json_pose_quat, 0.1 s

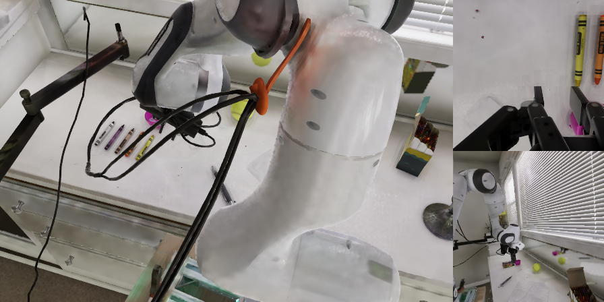R 344 403 49, -9 32 -94, -1 95 32, 33. Camera -219 -1 846, 56 24 -79, 40 -92 0
{"arm": {"position": [0.344, 0.403, 0.049], "rotation": [0.042, 0.013, -0.986, -0.162], "gripper": 0.033}}

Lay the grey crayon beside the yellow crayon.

{"arm": {"position": [0.354, 0.346, 0.059], "rotation": [0.014, 0.025, -0.990, -0.140]}}
